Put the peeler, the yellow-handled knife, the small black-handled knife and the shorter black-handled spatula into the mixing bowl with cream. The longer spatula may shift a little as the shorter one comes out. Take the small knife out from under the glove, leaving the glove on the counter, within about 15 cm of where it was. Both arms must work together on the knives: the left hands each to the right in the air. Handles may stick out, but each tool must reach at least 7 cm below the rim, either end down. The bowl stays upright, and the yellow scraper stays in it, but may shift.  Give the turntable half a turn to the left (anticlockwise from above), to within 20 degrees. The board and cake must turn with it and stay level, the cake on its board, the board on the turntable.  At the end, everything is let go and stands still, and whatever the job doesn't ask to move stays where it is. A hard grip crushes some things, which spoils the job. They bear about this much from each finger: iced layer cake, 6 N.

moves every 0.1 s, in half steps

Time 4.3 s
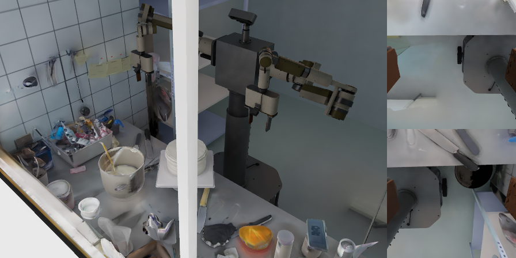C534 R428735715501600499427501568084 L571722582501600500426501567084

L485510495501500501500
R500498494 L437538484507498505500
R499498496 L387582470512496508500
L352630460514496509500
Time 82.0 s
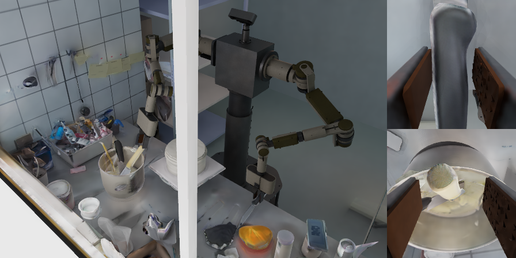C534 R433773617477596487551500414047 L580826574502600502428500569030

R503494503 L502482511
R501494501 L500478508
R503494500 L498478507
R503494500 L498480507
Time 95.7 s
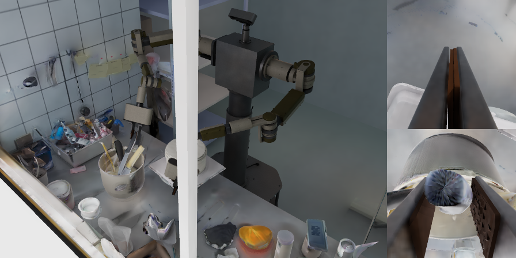C534 R420775633483591461591500460027 L475809567472596500408473530000

R498514489507500496490 L501512501
R498512491509500498490 L501512501
R500512492507500496490 L501510501
R500510492506500497490 L500508500
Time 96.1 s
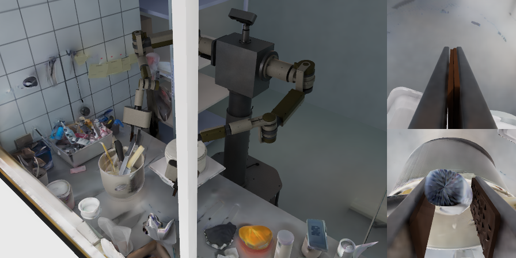C534 R420778631485593467591500459027 L476811567472596500408473530000

R497508494 L500506500
R499506493504500499490 L500506500
R500506494506500497490 L500506500
R500506494504500496490 L501506501
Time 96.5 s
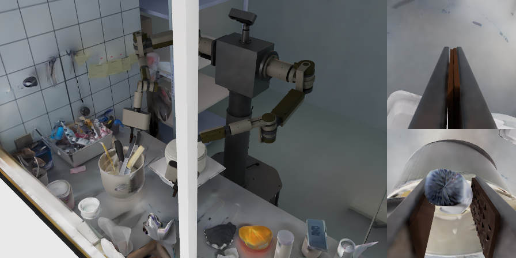C534 R419780630486594470591500459027 L476813567472596500408473530000

R499506496 L501506501
R499506496503500500490 L500506500
R499506496504500499490
R499504496 L500504500
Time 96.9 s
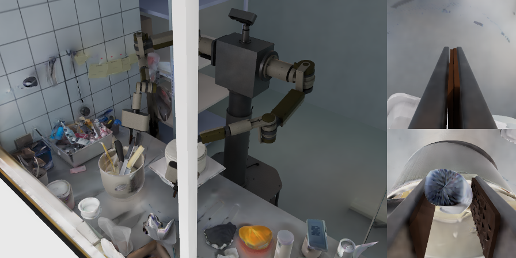C534 R419781629487595472591500459027 L476814567472596500408473530000

R500504497503500500490 L500504500
R500504497504498499490 L500504500
R500504497
R500504497 L500502500
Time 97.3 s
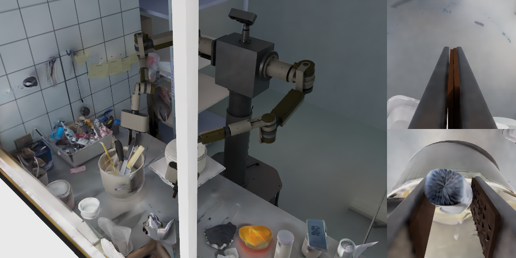C534 R418781628488596474591501459027 L476814567472596500408473530000

R500504497501500499490 L501504501
R501504499503500497490 L501504501
R500504497
R502504496503500500490 L500502500
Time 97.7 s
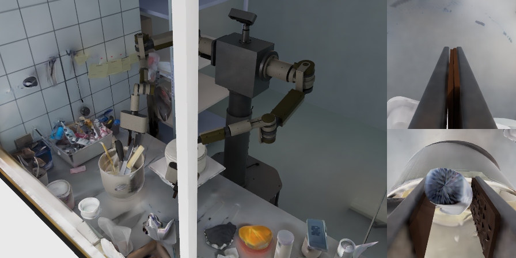C534 R418782628488596475591500458027 L476815567472596500408473530000

R501504499504500499490 L499504501
R500504497
R500504497 L500502500
hold
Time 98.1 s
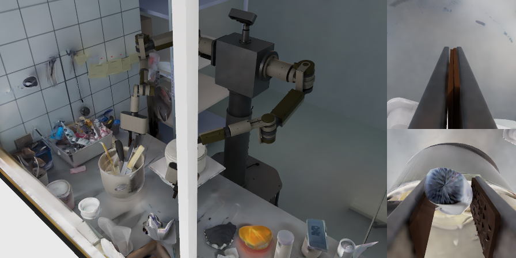C534 R418783627489597477591500459027 L476815567472596500408473530000

hold
hold
hold
R500500500501498499520 L513502502501502499500
R500500500501498499520 L522502504
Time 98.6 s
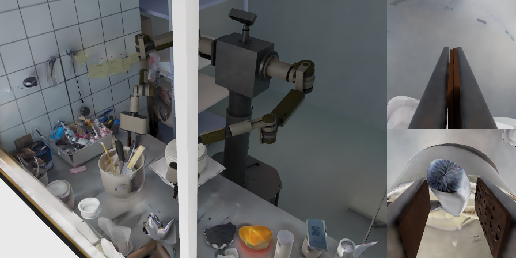C534 R418783627490597477592500460040 L477816568472596500409473531000

R500500500500500500511 L528502502500502500500
L531502502500502500500
L528502502500502497500
R499488499 L527502500500504497500
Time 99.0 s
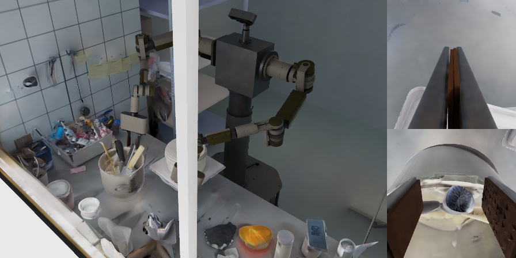C534 R418783627490597477591500460046 L483816568473596501409474533000

R500478497 L527502503
R499474496 L528502502501502499500
R497474497 L530500500501504499500
R497476497 L527500500
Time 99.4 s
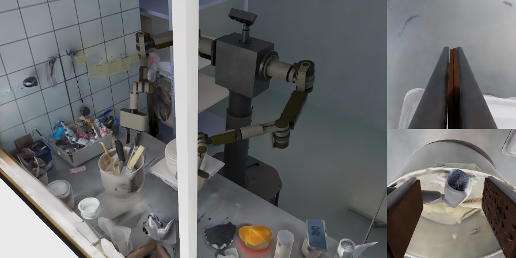C534 R418778627490597477591500460046 L489816569474596502410475535000

R499476499 L528500502500504500500
R500474503 L527500503
R498474504 L527500503500502500500
R498476504 L528502504501504499500
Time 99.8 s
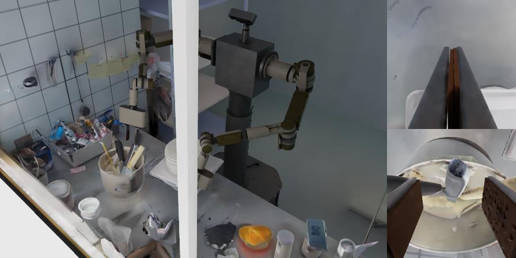C534 R418773627490597477591500460046 L494816570474596503411475537000

R497476503 L527502503
R495478507 L525500504500504500500
R495478512 L528500507
R496478514 L529500506500504500500
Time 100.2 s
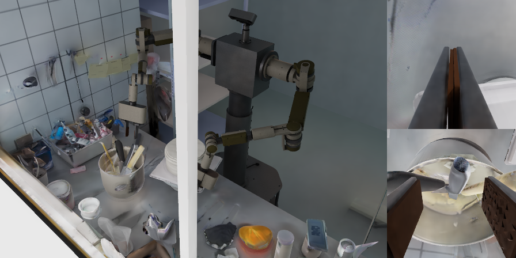C534 R417768629490597477592500460046 L500816572474597504412475540000

R496478514 L528500504
R495478512 L527500506501502499500
R495480512 L526500509501504499500
R495480512 L526500509
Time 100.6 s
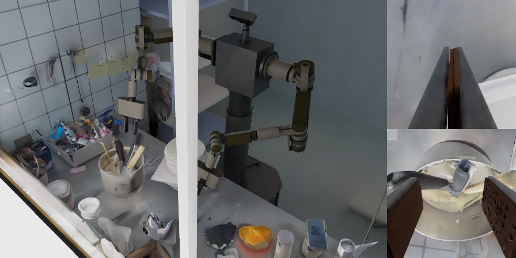C534 R417763632490597477592500460046 L506816574475597505413475542000

R495478515 L525502510500504500500
R495478515 L525502510
R495480512 L525500510500502500500
R497488505 L523500511500504500500
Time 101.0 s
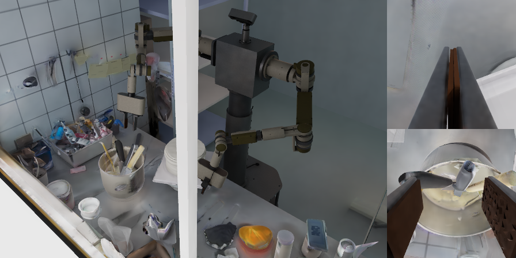C534 R416759635490597477592500460046 L511816576475597506414475544000

R499496501 L525500513
L525500513500504500500
L525500513
L523502514501502499500
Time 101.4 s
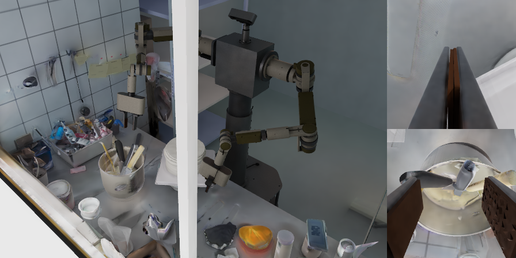C534 R416759635490597477592500460046 L516816579475597507415475547000

L522502515501504499500
L520500517
L522500518500502500500
L522500518500504500500
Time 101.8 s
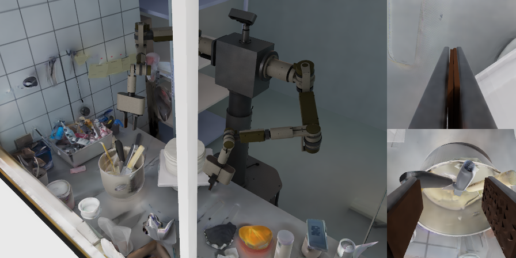C534 R416759635490597477592500460046 L521816583476597508416475549000

L520500517
L520500517500502500500
L520500520500504500500
L519502521
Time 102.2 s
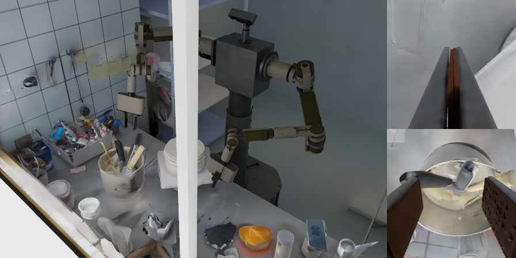C534 R416759635490597477592500460046 L525816587476597508418475551000

L519502521501502499500
L517500519501504499500
L516500521
L514500522500502500500
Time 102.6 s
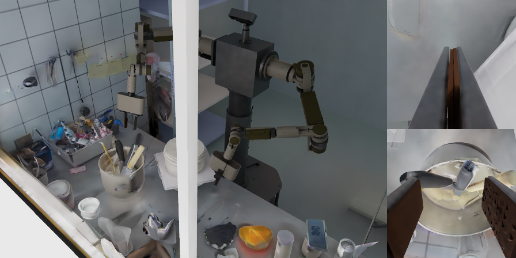C534 R416759635490597477592500460046 L528816592476597509419475553000

L514500522500504500500
L516500524
L514500522501502499500
L511500525
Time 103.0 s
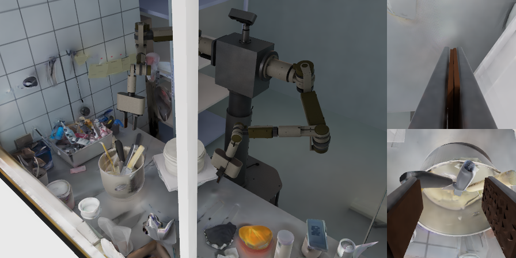C534 R416759635490597477592500460046 L531816597477597510420475554000

L510500526500504500500
L510502526
L511502525500502497500
L511500525500504497500
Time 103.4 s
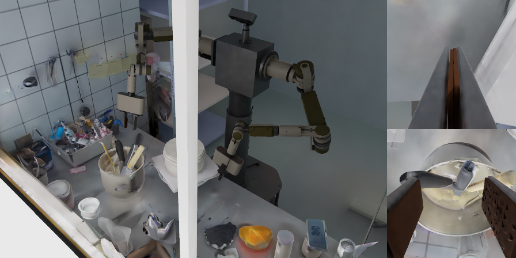C534 R416759635490597477592500460046 L534816602478597511421476556000

L507498523
L507500526501502499500
L507500529
L506500527500502500500
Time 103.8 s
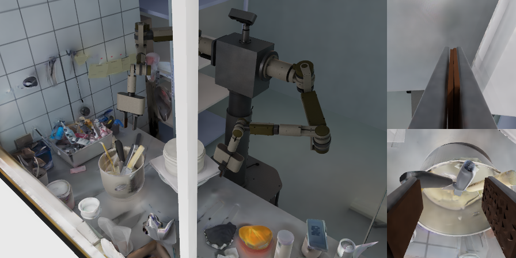C534 R416759635490597477592500460046 L535816608479597512422476558000

L507500526500504500500
L504500526
L503500527501502499500
L503502527501504499500
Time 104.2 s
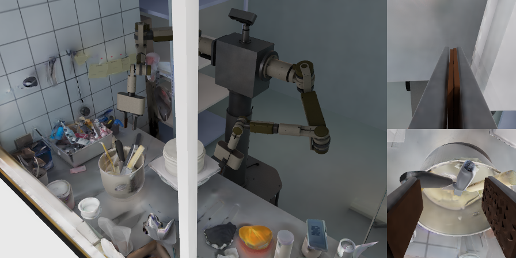C534 R416759635490597477592500460046 L536816613480597513423477559000

L501502528
L503500527501502499500
L501500528
L500500527500502497500
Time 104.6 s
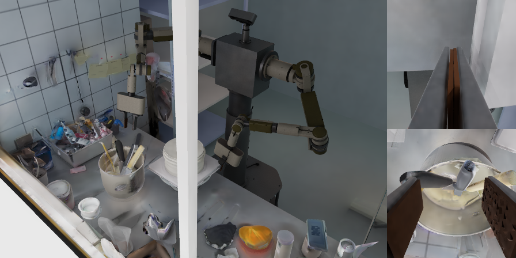C534 R416759635490597477592500460046 L537816619481597513424477560000

L500500530
L498500528501504499500
L500500527
L497500527
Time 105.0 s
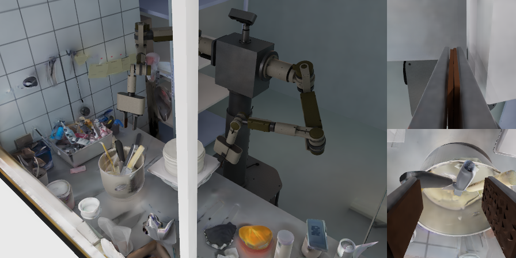C534 R416759635490597477592500460046 L536816625483597514425478562000

L497500530499504499500
L497500530
L496500528501502499500
L497500527
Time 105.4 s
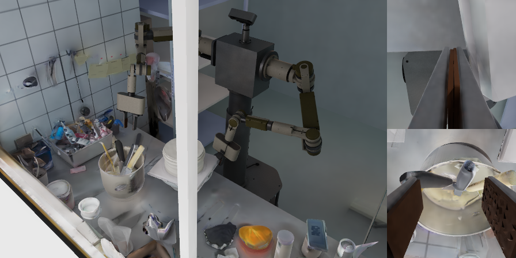C534 R416759635490597477592500460046 L536816631484598514426479563000

L494498527500502500500
L493500528501504499500
L493500528
L493500528499502499500
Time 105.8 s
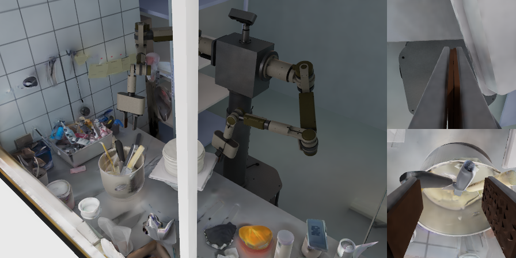C534 R416759635490597477592500460046 L534816637485598515427479565000

L493500528
L490500528
L489500526501502499500
L489500526
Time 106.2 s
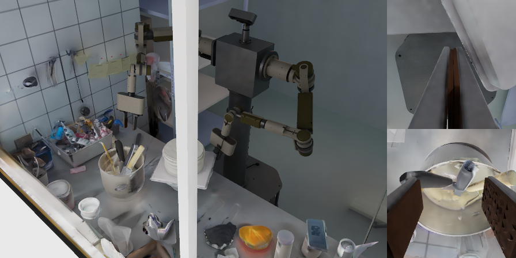C534 R416759635490597477592500460046 L532816643486598515427480566000

L487500525499502499500
L489500523
L493490519
L498482513
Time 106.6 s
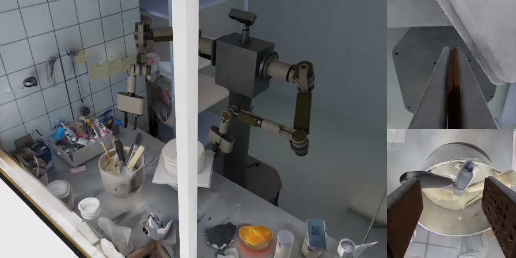C534 R416759635490597477592500460046 L531815647487598515427481566000

L500480508
L500482508500502500500
L498484507
L500488506
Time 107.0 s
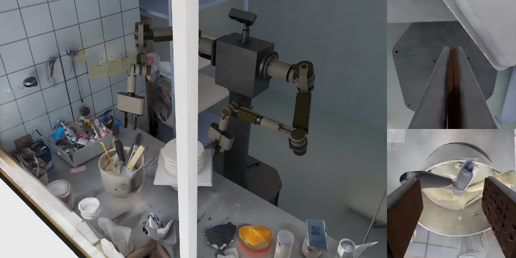C534 R416759635490597477592500460046 L531812648487598515428481567000

L501488501
L503488500
L503488500
L501490499
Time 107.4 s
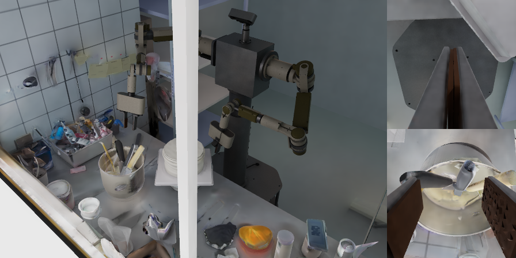C534 R416759635490597477592500460046 L531809649487598515428480567000

L501492499
L501492501
L501492501
L501492499
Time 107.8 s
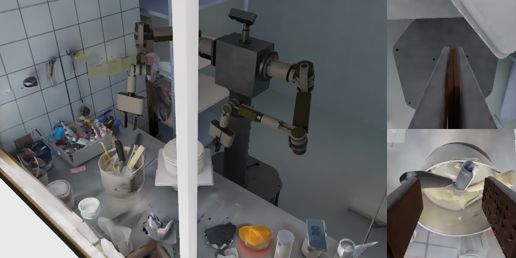C534 R416759635490597477592500460046 L531807649487598515428480567000

L501494499
L501494499
L501494501
L501496501
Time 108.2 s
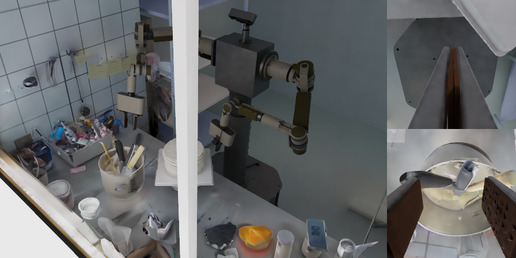C534 R416759635490597477592500460046 L532806649487598515428480567000

L500496500
L501496499
L501496499
L500496500
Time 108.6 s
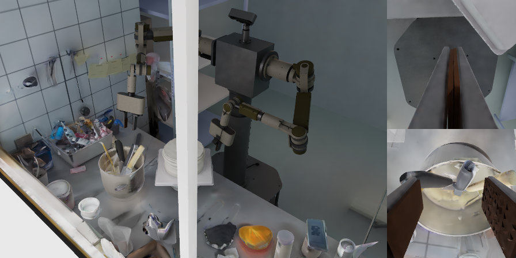C534 R416759635490597477592500460046 L532805649487598515428480567000

L500494500
L503494500
L503496500
L500496500
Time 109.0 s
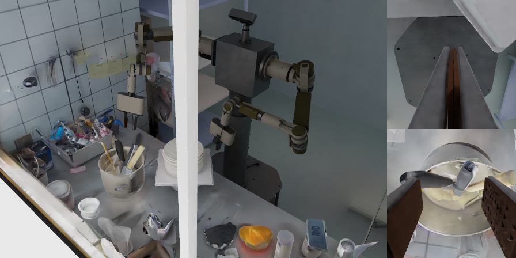C534 R416759635490597477592500460046 L532804649487598515428480567000

hold
hold
hold
hold
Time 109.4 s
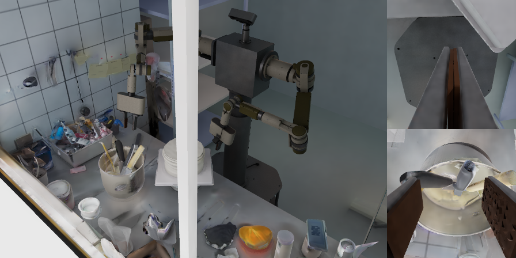C534 R416759635490597477592500460046 L532804649487598515428480567000

hold
hold
hold
hold
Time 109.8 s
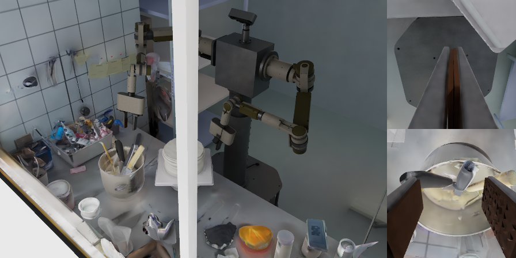C534 R416759635490597477592500460046 L532804649487598515428480567000

hold
hold
hold
hold
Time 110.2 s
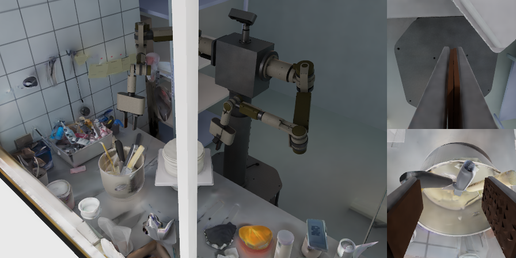C534 R416759635490597477592500460046 L532804649487598515428480567000

done
